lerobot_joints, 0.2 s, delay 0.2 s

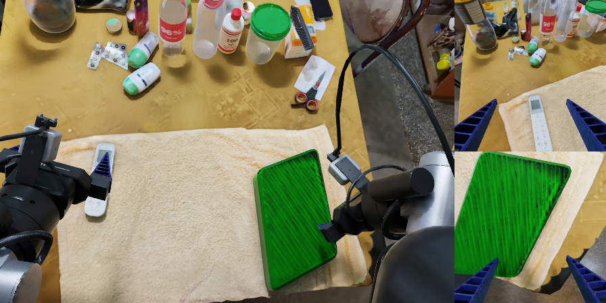R joints -29 -52 30 -143 -55 109 -52, 241 -189 111, 15 6 -99, 53 -85 2, 103. L joints 24 36 26 -142 56 58 98, 347 316 191, 80 -22 -56, -28 -96 -2, 103. Camera 130 172 839, 31 -17 -94, -5 -99 17
{"right_j1.pos": -29.0, "right_j2.pos": -51.9, "right_j3.pos": 30.1, "right_j4.pos": -142.6, "right_j5.pos": -54.9, "right_j6.pos": 108.7, "right_j7.pos": -52.2, "right_grip.pos": 100, "left_j1.pos": 24.4, "left_j2.pos": 36.3, "left_j3.pos": 26.1, "left_j4.pos": -142.3, "left_j5.pos": 55.6, "left_j6.pos": 57.8, "left_j7.pos": 97.6, "left_grip.pos": 100}

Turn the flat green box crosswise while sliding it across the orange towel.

{"right_j1.pos": -34.5, "right_j2.pos": -53.4, "right_j3.pos": 40.3, "right_j4.pos": -143.5, "right_j5.pos": -60.7, "right_j6.pos": 109.2, "right_j7.pos": -46.6, "right_grip.pos": 100, "left_j1.pos": 24.4, "left_j2.pos": 36.3, "left_j3.pos": 26.1, "left_j4.pos": -142.3, "left_j5.pos": 55.6, "left_j6.pos": 57.8, "left_j7.pos": 97.6, "left_grip.pos": 100}
